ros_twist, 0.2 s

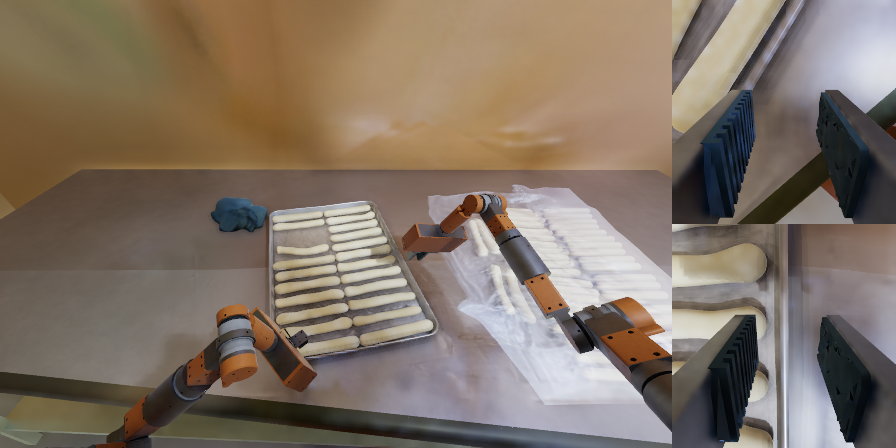R 688 -251 91, 31 26 -92, 18 -96 -21, 28. L 349 91 92, 21 -23 -95, -73 -68 0, 29. Base. Camera 57 0 730, 78 1 -63, 0 -100 0

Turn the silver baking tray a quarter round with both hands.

right_twist: {linear: {x: 0.049, y: 0.019, z: -0.033}, angular: {x: 0.02, y: -0.05, z: 0.01}}
right_gripper: {position: 0.027}
left_twist: {linear: {x: 0.007, y: 0.009, z: -0.040}, angular: {x: 0.03, y: -0.03, z: -0.03}}
left_gripper: {position: 0.012}
cmd_vel: {linear: {x: 0.000, y: 0.000}, angular: {z: 0.00}}
